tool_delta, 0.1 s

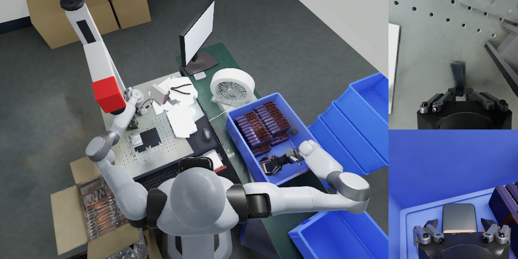R 395 1230 376, -66 75 -10, -15 0 99, 85. L -415 1200 774, -27 92 29, -73 0 -68, 17. Camera 1214, -1 89 46, 100 1 0

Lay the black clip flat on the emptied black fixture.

R507499492500500500501 L497496495500495500484
